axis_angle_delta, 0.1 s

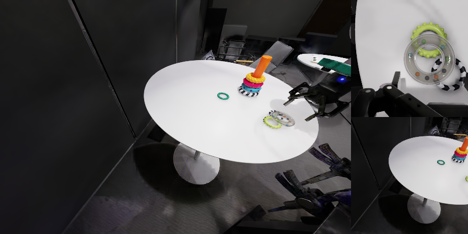R 433 -85 52, 9 49 -86, 98 -19 0, 88. Camera 348 501 364, 62 -30 -73, -43 -90 1

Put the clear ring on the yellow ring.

position: 0.4 0.6 -1.4; rotation: 0.55 0.69 0.48 0.1
